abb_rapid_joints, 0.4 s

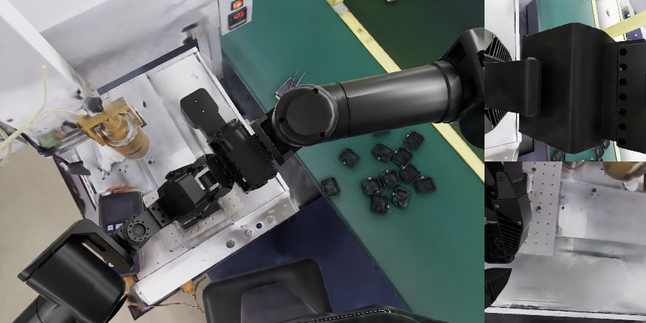R joints -96 -26 97 -112 -161 27 -69, 362 45 117, 16 18 -97, 42 -90 -10, 57. L joints -13 56 -24 -150 39 55 -13, 362 40 125, 44 -72 -54, -89 -39 -22, 38. Camera 208 38 754, 25 -6 -97, -23 -97 0
T_ROB_R: MoveAbsJ [-95.9,-26.4,96.9,-111.7,-161.2,26.5,-68.9], vmax, fine, tool0;
T_ROB_R: g_MoveTo 57.2;
T_ROB_L: MoveAbsJ [-12.9,56.1,-23.9,-149.9,38.9,55.0,-12.6], vmax, fine, tool0;
T_ROB_L: g_MoveTo 37.7;

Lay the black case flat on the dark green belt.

T_ROB_R: MoveAbsJ [-95.9,-26.4,96.9,-111.7,-161.1,26.5,-68.9], vmax, fine, tool0;
T_ROB_R: g_MoveTo 33.7;
T_ROB_L: g_MoveTo 26.1;
